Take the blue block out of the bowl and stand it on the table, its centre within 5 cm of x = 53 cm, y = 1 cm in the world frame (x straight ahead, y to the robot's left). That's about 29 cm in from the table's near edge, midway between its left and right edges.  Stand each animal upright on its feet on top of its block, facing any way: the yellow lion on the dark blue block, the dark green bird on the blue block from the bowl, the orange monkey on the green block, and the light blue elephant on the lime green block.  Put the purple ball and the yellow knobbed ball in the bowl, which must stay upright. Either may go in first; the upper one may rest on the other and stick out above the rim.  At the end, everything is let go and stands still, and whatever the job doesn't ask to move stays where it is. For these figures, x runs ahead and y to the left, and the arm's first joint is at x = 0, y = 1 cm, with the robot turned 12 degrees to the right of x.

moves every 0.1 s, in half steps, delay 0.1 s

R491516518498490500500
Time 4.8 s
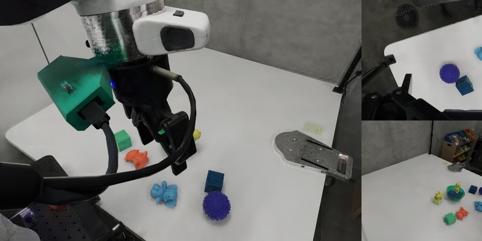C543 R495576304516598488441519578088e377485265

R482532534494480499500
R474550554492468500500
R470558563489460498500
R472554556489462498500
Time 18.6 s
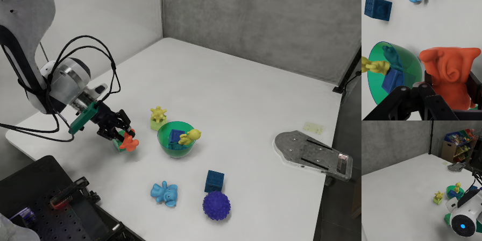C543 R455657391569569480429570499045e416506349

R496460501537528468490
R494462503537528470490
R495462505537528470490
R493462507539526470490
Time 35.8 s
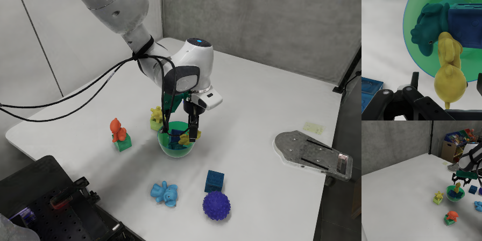C543 R512656394498600498505502600072e445511342

R516514507
R514514507
R511514506
R509510502
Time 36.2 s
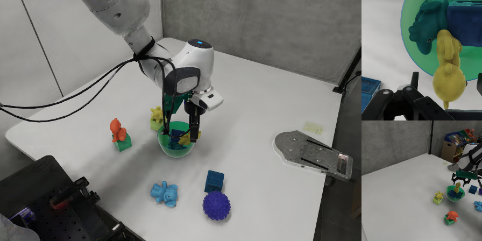C543 R513657395499600499504501600072e445512342

R504506501
hold
hold
hold
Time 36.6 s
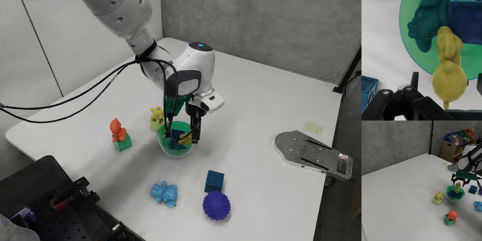C543 R514658395499600500503500600072e446514343

hold
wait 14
R498498498498500500460
R498498498498500500460
R498498498498500500460
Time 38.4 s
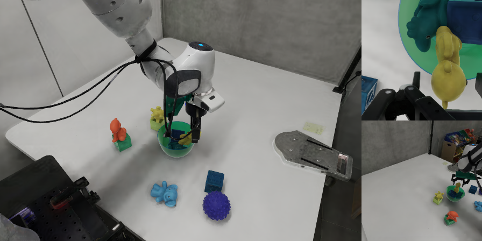C543 R514658395499600500503500600064e446514343

R498498498498500500460
R498498498498500500460
R498498498498500500460
R498500498498500500466
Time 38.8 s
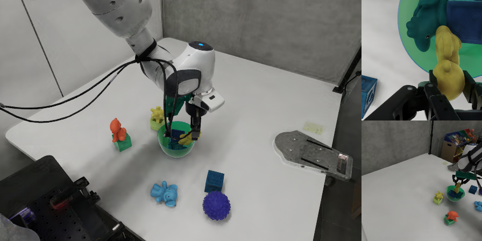C543 R514658396499600500503500600034e446513343

R498500498498500500466
R498500498498502500466
hold
hold
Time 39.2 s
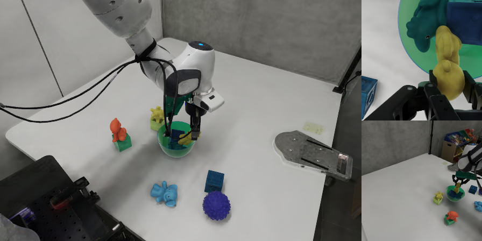C543 R514658396499600500503500600034e446513343

hold
hold
R504480497
R504462499
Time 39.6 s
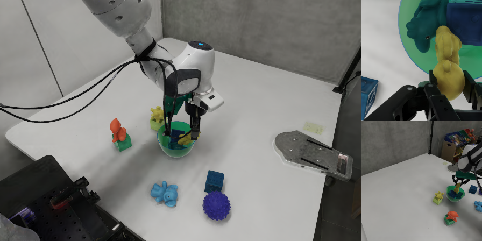C543 R513658395499600499504501600034e445513343

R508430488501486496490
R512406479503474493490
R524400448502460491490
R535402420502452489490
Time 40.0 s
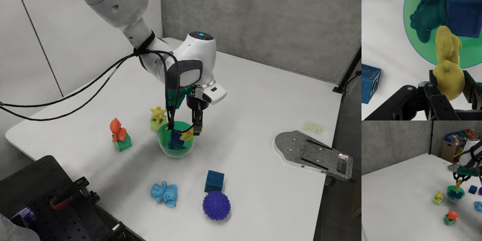C543 R516649395502600500498501600034e444508340

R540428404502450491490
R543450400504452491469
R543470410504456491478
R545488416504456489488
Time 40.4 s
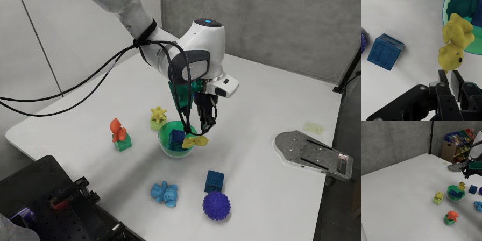C543 R522638382505600500478501597009e443500332

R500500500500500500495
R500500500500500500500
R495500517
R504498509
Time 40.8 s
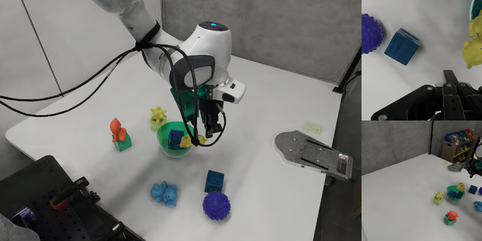C543 R524637375506600500472502596000e443497328

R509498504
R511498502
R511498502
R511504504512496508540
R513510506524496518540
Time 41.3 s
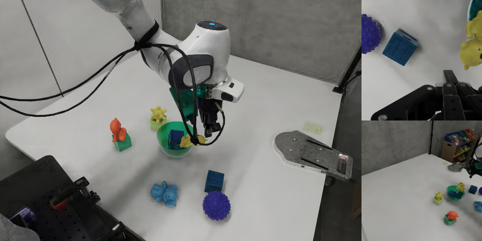C543 R523637376506600500472502596002e444497328

R516516509536494528540
R518516509543494530540
R521518512545492532540
R520522518545492530534
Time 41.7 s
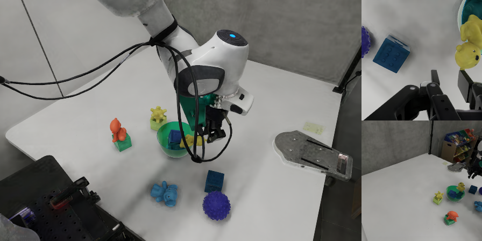C543 R524638375493599514472484595034e450498322

R521528524545492530525
R521532526545492530517
R522534528547492530508
R524536528549494529500
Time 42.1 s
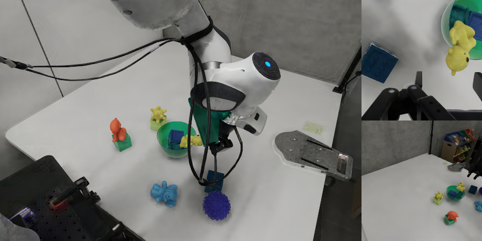C543 R524640375476591533474462589064e459501315

R524536530549496529500
R526536529549496529500
R523534532549498529500
R523532534548498527500
